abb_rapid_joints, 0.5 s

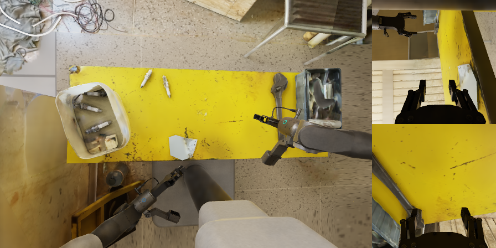R joints 87 47 -125 -119 -30 7 59, 308 -194 135, 17 -4 -98, 26 97 0, 72. L joints 19 53 70 -81 68 13 60, 119 118 81, 61 -79 -10, -6 8 -100, 39. Camera 309 209 905, -2 -13 -99, -1 -99 13
T_ROB_R: MoveAbsJ [86.9,47.3,-125.0,-118.7,-30.5,7.5,59.3], vmax, fine, tool0;
T_ROB_R: g_MoveTo 71.6;
T_ROB_L: MoveAbsJ [19.0,52.6,69.5,-81.4,67.6,12.6,60.1], vmax, fine, tool0;
T_ROB_L: g_MoveTo 38.8;

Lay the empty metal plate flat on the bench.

Stop;
